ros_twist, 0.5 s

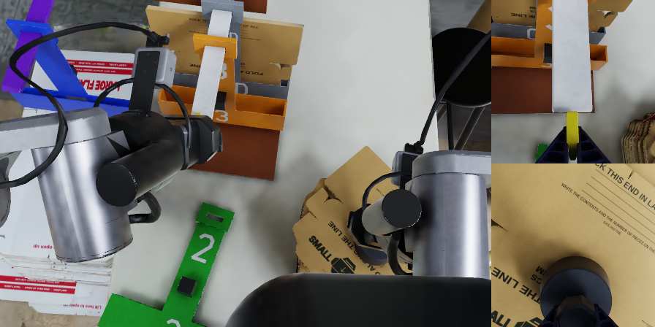R 280 -163 167, 20 -5 -98, -19 -98 1, 27. L 404 111 280, 59 -25 -77, -11 -97 23, 8. Camera 121 38 891, 36 1 -93, 3 -100 0

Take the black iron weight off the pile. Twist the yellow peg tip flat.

right_twist: {linear: {x: 0.091, y: -0.044, z: 0.034}, angular: {x: -0.01, y: -0.02, z: -0.04}}
right_gripper: {position: 0.000}
left_twist: {linear: {x: 0.000, y: 0.002, z: -0.001}, angular: {x: -0.44, y: 0.03, z: 0.01}}
left_gripper: {position: 0.000}
